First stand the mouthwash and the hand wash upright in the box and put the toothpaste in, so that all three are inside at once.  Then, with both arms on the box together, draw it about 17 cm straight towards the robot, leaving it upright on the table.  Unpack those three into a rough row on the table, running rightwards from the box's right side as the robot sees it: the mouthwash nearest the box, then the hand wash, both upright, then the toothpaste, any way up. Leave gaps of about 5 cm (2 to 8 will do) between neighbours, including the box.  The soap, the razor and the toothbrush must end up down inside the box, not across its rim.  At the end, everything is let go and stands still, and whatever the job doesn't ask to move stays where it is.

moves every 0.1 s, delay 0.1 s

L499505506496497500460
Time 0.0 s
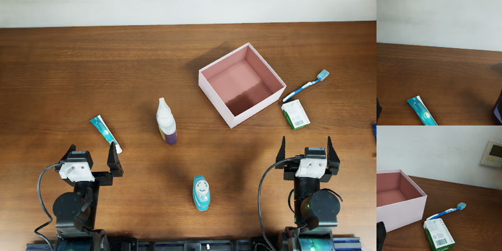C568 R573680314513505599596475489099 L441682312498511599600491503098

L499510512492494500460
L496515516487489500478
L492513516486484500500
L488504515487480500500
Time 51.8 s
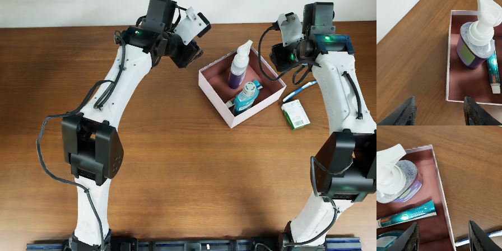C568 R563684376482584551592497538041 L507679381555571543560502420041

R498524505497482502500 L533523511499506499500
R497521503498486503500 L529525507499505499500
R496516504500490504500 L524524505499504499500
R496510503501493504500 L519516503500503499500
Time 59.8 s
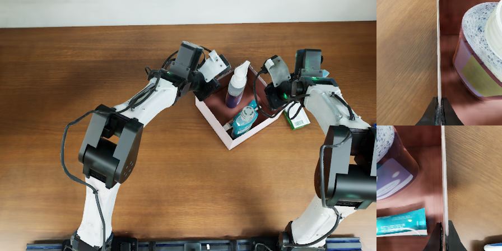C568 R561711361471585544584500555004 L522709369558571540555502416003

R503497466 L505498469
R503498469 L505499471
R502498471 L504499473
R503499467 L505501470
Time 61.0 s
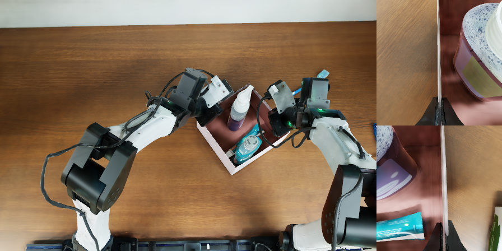C568 R561711343472585545584499554004 L522709351559570540555502416003

R501502481 L503503484
R501502483 L503503487
R501502486 L503503489
R500502487 L502503490
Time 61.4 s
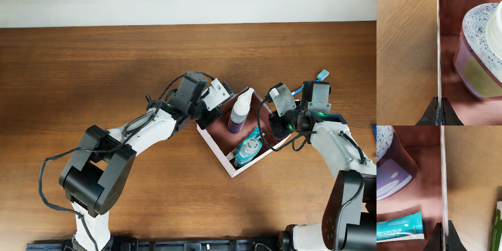C568 R562711341472585545584499554004 L523709349559570540555502416003

R500502487 L502503490
R500502487 L503503490
R500502489 L502503492
R499502491 L501503493
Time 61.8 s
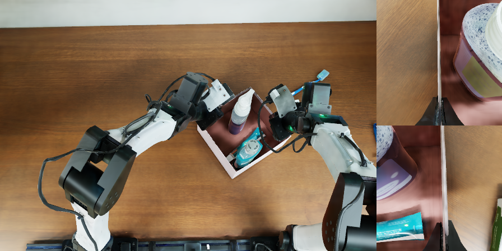C568 R562711340472585546584499554004 L523709348559570540554502416003

R499502492 L501503494
R498502493 L500503494
R498502494 L500503495
R497502496 L500503496
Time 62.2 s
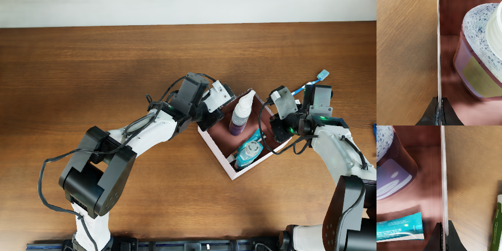C568 R562711339472585546585499553004 L523709348559570539553502415003

R497502497 L499503496
R498501498 L500503497
R499501498 L499503497
L500502498
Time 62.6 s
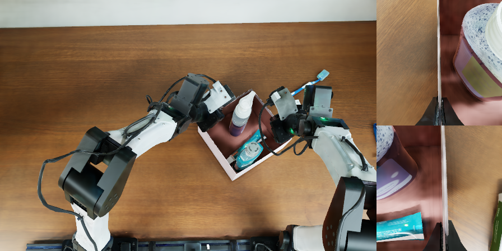C568 R562711338472585546585499553004 L523709347559571539553502415003

L500502498
L500502498
L499502499
L499502499
R499500500500500500533 L500502499499499501533
R499500500500500500532 L499502499498499501533
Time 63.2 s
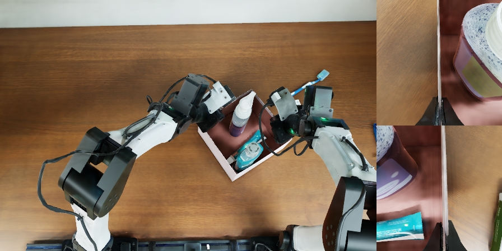C568 R562712338472585545584500554009 L523710347559571539554502416009

R500498503500501501519 L499500501499500500520
R500495507 L498497505
R502484506 L495489503501499499500
R503474505 L493481500
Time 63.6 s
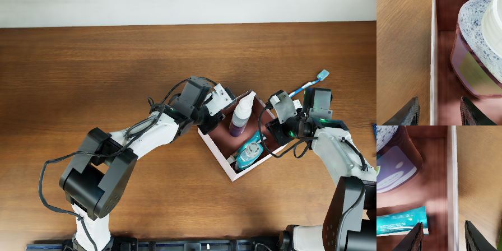C568 R562713336471586542584501555035 L524711346557572538554501416035

R504456505504502500500 L485472495501497499500
R504440508508503500500 L479464492502495498500
R501437505509506500536 L473463493504493497500
R497442501509510501536 L470466494504492497500
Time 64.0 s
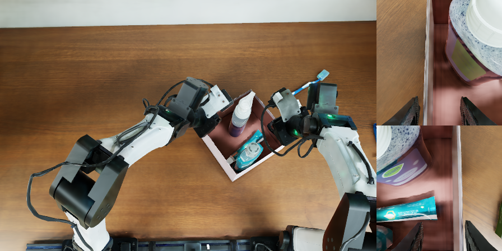C568 R561703333471587540584503554044 L520706341556574537556500417035

R496447497508513502516 L468473493503492498500
R498462500506512501500 L477481497502494498500
R495466497506514501500 L474482495503493498500
R490468490505517501500 L469483491503492498500
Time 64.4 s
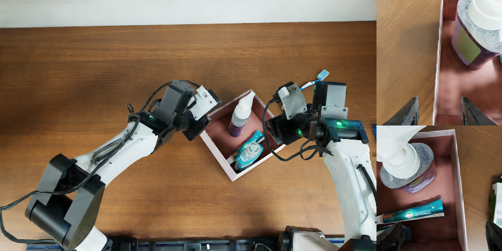C568 R559690330472583548588502548070 L512701338554573542561500421035

R487465484506519501500 L463482488503490498500
R491470480506522501500 L461479488504489498500
R495479477504523501500 L460480487504489498500
R497486474503524501500 L458481487503488499500
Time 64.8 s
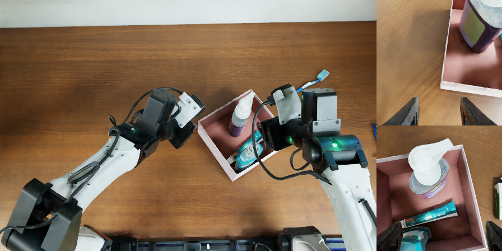C568 R551679324476579556592500539070 L501697332551572547568500426035

R503493483501521500500 L471484494503491499500
R506496485502520500500 L471484494503491499500
R507499483502519499500 L466485492503490499500
R504498478503519500500 L459483488503488499500
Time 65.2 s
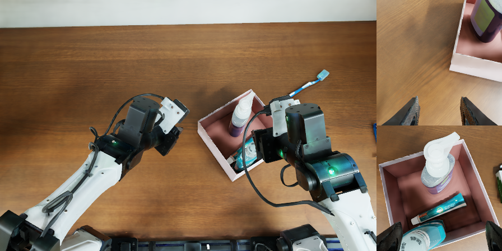C568 R548676316482578560596501527070 L491694327547572551574500433035

R507496487504517500500 L471483494504491498500
R508497490504517499500 L471484494503491498500
R507499487503516498500 L467485491502490499500
R505499483503516499500 L460482488503489499500
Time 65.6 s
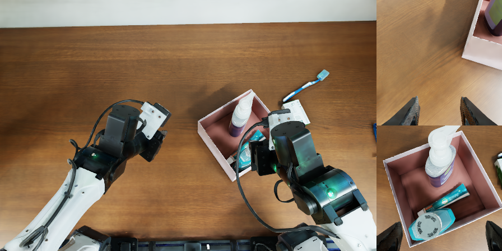C568 R545675309487577562598501519070 L480690324541571557581500441035

R508497492504515500500 L473483494504492499500
R508497494505515500500 L473484494504493499500
R506499492505514499500 L469486490502492499500
R503499488505514499500 L462481487503491499500
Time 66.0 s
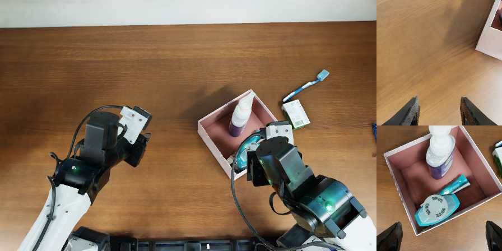C568 R544675303491577563599500513070 L469687320535571561587500451035

R506497495505514500500 L476482492504496499500
R506497499506514501500 L478482493504498499500
R504498498506512500500 L475480491504497499500
R501500495506510500500 L469472489506496499500
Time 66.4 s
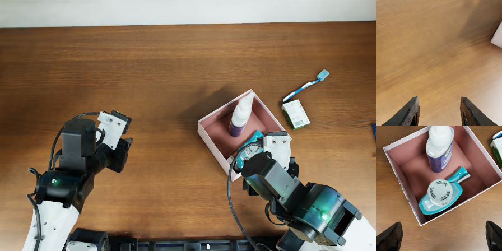C568 R543676298495577564600500508070 L458685316528572563592499461035

R502503501506510500500 L469465490508497500500
R503506508506510500500 L471460492509499500500
R503507510505508499500 L475459494510500501500
R502505510505506499500 L483464497510503501500
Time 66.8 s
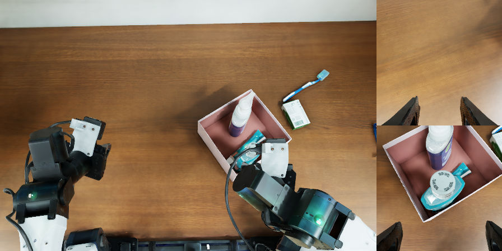C568 R542678296496576565600501504070 L446680310521573565596497472035

R503503510504505498500 L487468497509505502500
R503502510504505498500 L489470497508505502500
R503502510504504498500 L490471499508505502500
R504503510504504498500 L491473501508505502500
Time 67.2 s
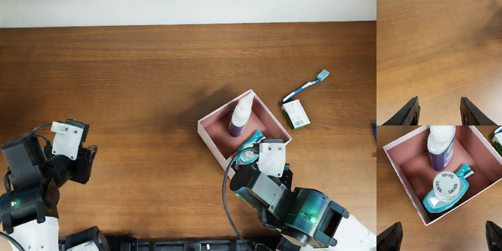C568 R540680297496575566600502503070 L440675308520572567596497474035

R505502510503504497500 L493475501508506502500
R505501509503503497500 L494477502507505502500
R504501508503503497500 L495478502507505502500
R504502507503503497500 L495478502507504502500
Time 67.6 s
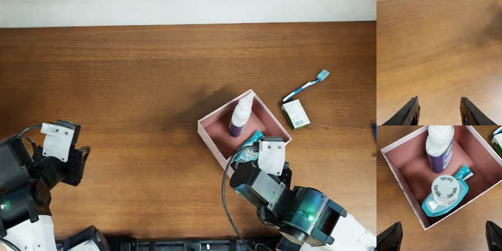C568 R541680298497574567600502502070 L437673306521571567596497473035

R503502507502503498500 L494478501507504503500
R503501507502503498500 L495478502507504503500
R503501507502503498500 L497480503507504503500
R503501506502503498500 L499482504507504502500
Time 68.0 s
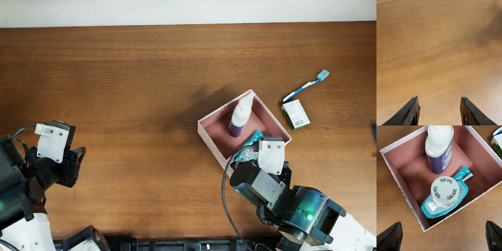C568 R541681299497574567600502502070 L435671306521571568596498473035

R503501506502503498500 L500483504506503502500
R503501505502503498500 L500484504506503502500
R503501505502503498500 L500484504506503502500
R503500504502502498500 L500488503505502501500
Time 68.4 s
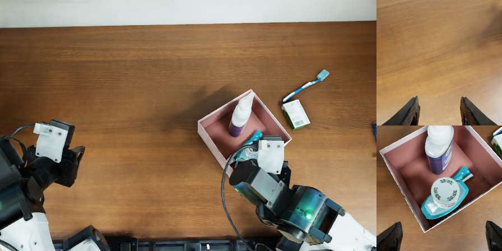C568 R541681299498574567600502502070 L435669306521569569596499471035

R504499504503502499500 L500492502503502501500
R503498503502502499500 L500496502
R503498502 L500498501
R501498501
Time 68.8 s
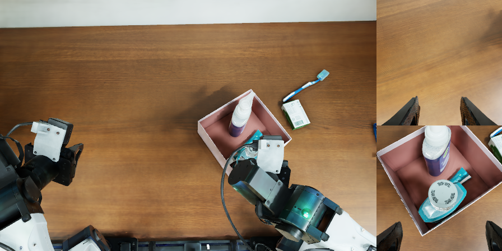C568 R541681300500574568600500500070 L435667307522567571595501469035

hold
hold
hold
hold
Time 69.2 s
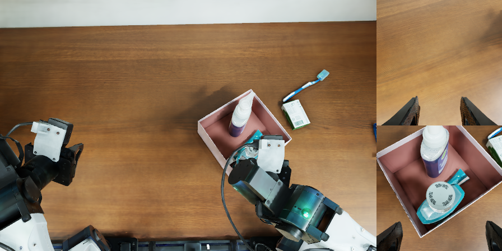C568 R542681300501573568600500500070 L435667307522567571595501469035

R499505506
R498512512501501500500
R497522519500501500500
R498531520498501498500
R499530517497499497500
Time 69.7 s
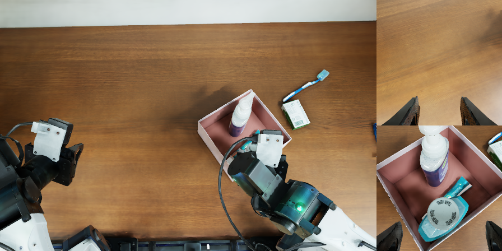C568 R541684306502570571600502495070 L435667307522567571595501469035

R499527512496497498500
R499519505496496498500
R498510500497496499500
R496507498497496500500
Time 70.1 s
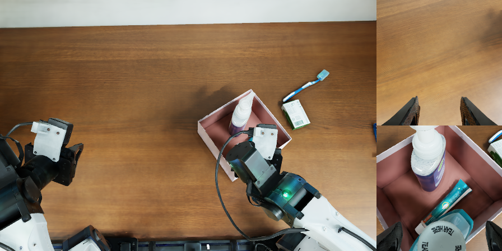C568 R542691311505571570600499494070 L435667307522567571595501469035

R496506498498497501500
R497506498498497501500
R497505498498498501500
R498504498498498501460
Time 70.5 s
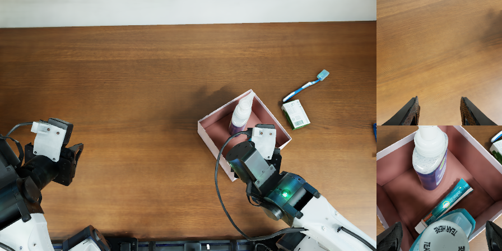C568 R541691311504572569600498496070 L435667307522567571595501469035

R498502499499499501460
R499501499500499501471
R499501499500500501487
R500501499500500500488
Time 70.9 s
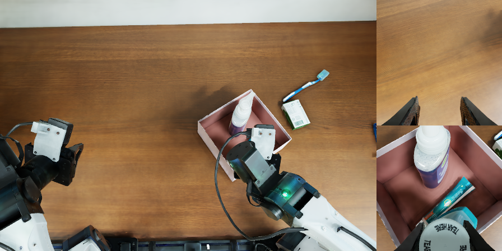C568 R541692311503573569600499497032 L435667307522567571595501469035

R500501499500500500489
R500488502502501501489
R500476505504502502490
R500462505505502502490
R499448506505502502490
R498435506505501503490
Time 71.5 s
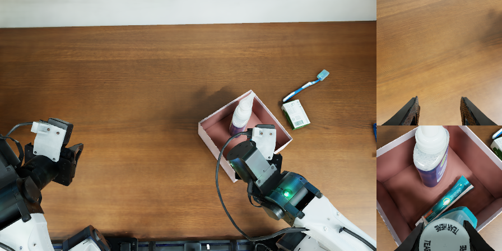C568 R542690310504574567600497497032 L435667307522567571595501469035

R497430506505501503490
R497433505504501502490
R497438504503501502490
R498455505504501502490
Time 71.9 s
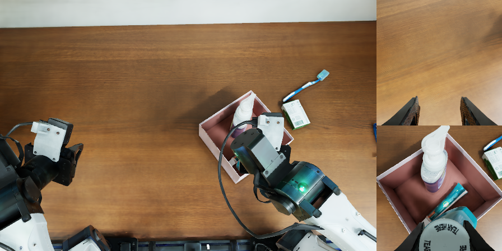C568 R542674309504576565600497498032 L435667307522567571595501469035

R498469505505501503490
R499479505505501502490
R500480505505501502490
R500479506506502502490
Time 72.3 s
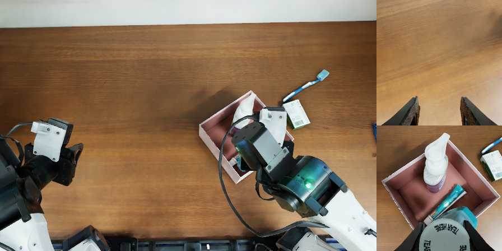C568 R541669309503576565600497498032 L435667307522567571595501469035

R500479505506502502490
R500482505505502502490
R502488504504502500490
R502494502
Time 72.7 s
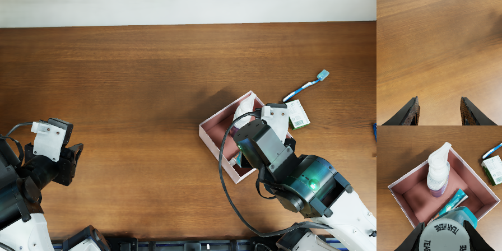C568 R541665310502574567600500498032 L435667307522567571595501469035

R502497501
hold
hold
hold
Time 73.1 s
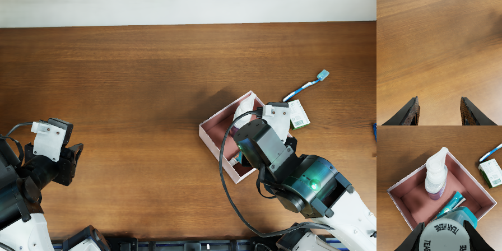C568 R541664311504573568600499496032 L435667307522567571595501469035

hold
hold
R509502502
R519503504
R531501507499498501490
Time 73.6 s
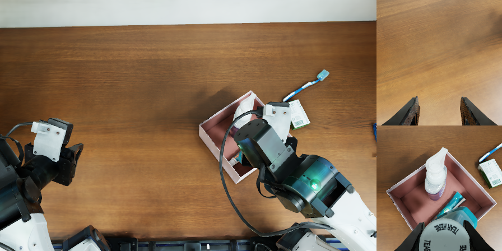C568 R542664311504573568600499495032 L435667307522567571595501469035

R537501507499496500490
R530505503497493499490
R525505502497490499490
R524502503498489500490
